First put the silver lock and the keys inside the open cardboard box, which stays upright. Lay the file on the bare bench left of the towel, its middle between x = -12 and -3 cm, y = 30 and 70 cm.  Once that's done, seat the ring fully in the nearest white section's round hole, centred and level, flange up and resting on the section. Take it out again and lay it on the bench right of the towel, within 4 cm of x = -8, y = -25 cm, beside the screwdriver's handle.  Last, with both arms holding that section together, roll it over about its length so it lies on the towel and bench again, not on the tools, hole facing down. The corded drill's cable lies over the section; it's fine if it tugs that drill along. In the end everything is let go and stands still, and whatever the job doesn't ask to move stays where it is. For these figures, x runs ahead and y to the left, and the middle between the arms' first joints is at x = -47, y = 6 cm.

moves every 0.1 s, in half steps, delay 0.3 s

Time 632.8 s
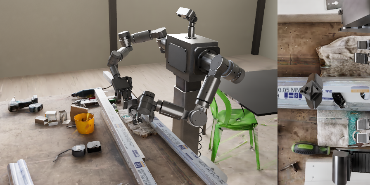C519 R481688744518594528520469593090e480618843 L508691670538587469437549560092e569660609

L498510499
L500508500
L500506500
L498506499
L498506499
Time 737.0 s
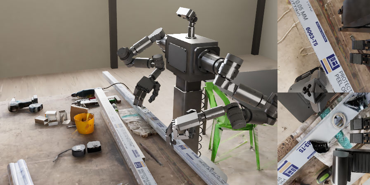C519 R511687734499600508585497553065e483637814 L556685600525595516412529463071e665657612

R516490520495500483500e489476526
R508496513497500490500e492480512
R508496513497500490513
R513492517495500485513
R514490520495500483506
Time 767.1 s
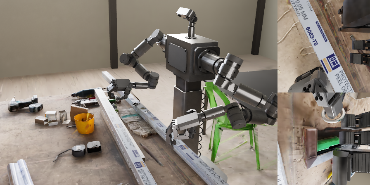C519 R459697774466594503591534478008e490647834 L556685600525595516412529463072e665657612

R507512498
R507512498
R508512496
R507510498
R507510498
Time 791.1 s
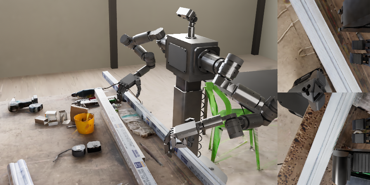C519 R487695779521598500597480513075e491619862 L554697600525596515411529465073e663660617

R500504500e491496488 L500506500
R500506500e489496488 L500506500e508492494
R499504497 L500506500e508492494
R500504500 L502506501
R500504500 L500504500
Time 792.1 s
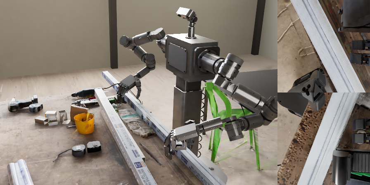C519 R488698779521598500597480513075e489620860 L554699600525596515411529465073e664660617

R500504500e491498488 L500506500
R499504497
R501502498500498500476 L500502500500498500479
R500500500500498500476 L500500500500498500479
R500500500500500500510 L500500500500500500505e505494493
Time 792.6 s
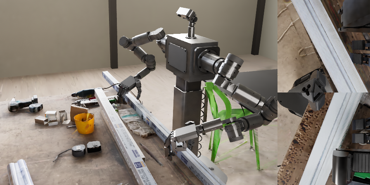C519 R488700779521598500597479513075e488620859 L555701600526595515411529465073e664660618

hold
hold
hold
hold
hold
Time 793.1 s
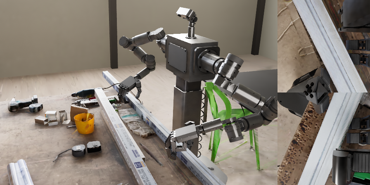C519 R488700779521598500597479514052e488620859 L554701600525596516411529464053e664660618

hold
R500500500500500500481 L500500500500500500481
R499500502500500500481 L500500500500500500481
R500500500500500500494 L500500500500500500495
R500500500500500500494 L500500500500500500495
R500500500500500500494 L500500500500500500495
R500500500500500500504 L500500500500500500505
hold
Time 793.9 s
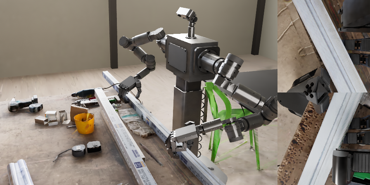C519 R488700779521598500597479514047e488621859 L554701600525596516411529464047e664660619

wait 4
R498494499495500513500 L498494499495500513500
R498490499490500528500 L494490498491500526500
R498488499489500532500 L495488502493498532500
R499488497487500531500 L494488500491498531500
R499490497487500531500 L494488500493498532500
R500492500489500530500 L494490500493498532500
R498494499489500530500 L494492500491498531500
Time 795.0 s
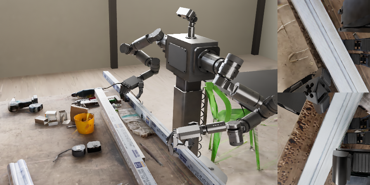C519 R488699780504600494599497515047e491630858 L554700600508599507407510464046e663661631

R499494497487500531500 L493492502491500533500
R501496498487500531500 L494494500491500533500
R498498499489500532500 L494494498491500531500
R498500499489500532500 L494496500491500533500
R496500499489500532500 L494498500489500532500e447526513
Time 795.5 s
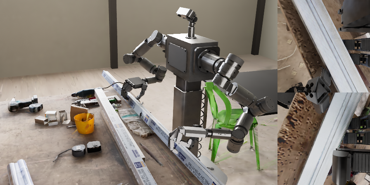C519 R488697779475595483595527514047e497644854 L553698600479598498409480464045e655666646

R498504499489500532500 L492500499489500532500e440530507
R498506499489500532500 L492502497489500532500
R498506499489500530500 L492502499489500532500
R496508499489500530500 L492504497489500532500
R496510499489500532500 L492506497489500530500e428530469
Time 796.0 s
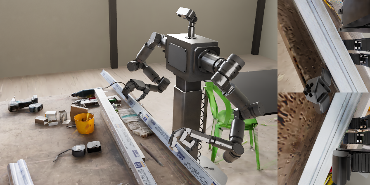C519 R487697779449581473583555510047e505655849 L552699599452587488419451467045e643672648

R498512499489500532500 L492508499489502530500e422528462
R500502500495502513514e532518499 L494498498495500515514
R502492501501502496510e509492529 L500488500503500499513
R507492505505500493519 L508490503503500492516
R511494506504500495509 L511494504503500492508
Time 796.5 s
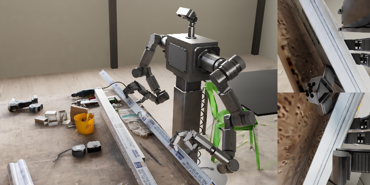C519 R486699778429561465565576502042e513664842 L550700598431569480436428473039e629678642

R509494503502500494500 L511496504502500494500e491498525
R506496502 L506498502e481502519
R506498502501500496511e509496518 L504498501501500496510
R508498503502500494510e511494523 L508498503502500494510
R509498503502500494505 L508498503501498496505
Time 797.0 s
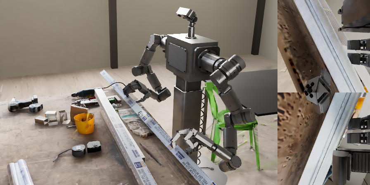C519 R487697779432566468568573503053e514663846 L552698599435573481432432471053e630677646

R508498503 L508498503501498496500
R506498502501500496500 L506498502
R506498502 L506498502501500496500e488502511
R506498502501500496510 L506498502501500496511e486502510
R504498501501500496510 L504498501499500497511
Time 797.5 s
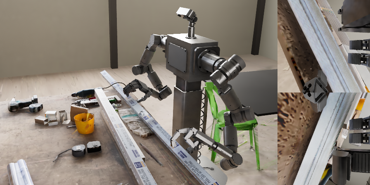C519 R489696780434568468571570504064e515662850 L553698599437576482430435470065e630676648

R504498501501500498505 L504498501
R504500501e508496513 L504498501501500498500
R504500501501500498500e508496513 L506498502
R505498504 L506498502501500496500
R506498502501500496500 L504500501
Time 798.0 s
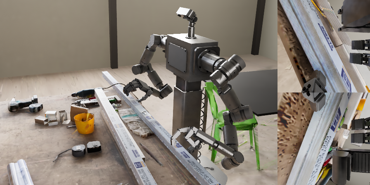C519 R490696780436570469573568505071e515661851 L555697600439577483428437470072e630676650

R504500501 L504500499e492500506
R504500501 L504498501501500498500e492500506
R504498501501500498500 L504498501
R504498501501500496500 L504498501501500498500
R504500501 L504498501
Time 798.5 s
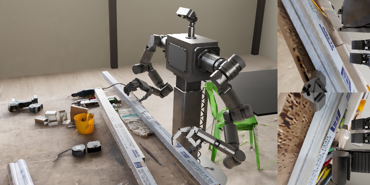C519 R491695780437572469574567505071e516660853 L556697600441579483427439470072e630676652

hold
hold
hold
hold
R502488501502500494509 L502490501503500492508
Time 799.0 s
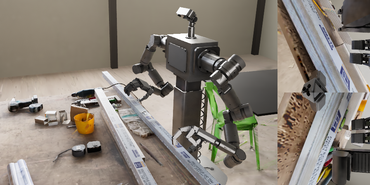C519 R492695781439573470575566505071e515659854 L557696601442580484426440470072e630675653

R506476502507500487509 L506478502505500487508
R507474505505500485500 L510474501505500485500
R507474505505500487500 L510474501505500485500
R506478502504500489500 L506480500504498489500
R500478500507498481506 L502480501506498483506e536484513
R496474499509500474506 L498476499509500475506e549480506
R496480501507500479500 L499482497505500479500
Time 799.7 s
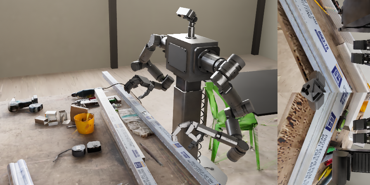C519 R494690781447580473582557508078e512654859 L558690601451586488420450467078e634673657

R490482499508500477505 L495484496506500477506
R485480495512500472505 L489482494511500470505
R483480494513500469506 L487482493509500467506e561486458
R482482496511500468505 L486484491509500467505e571484436
R482482496511500468507 L487486493509500467507
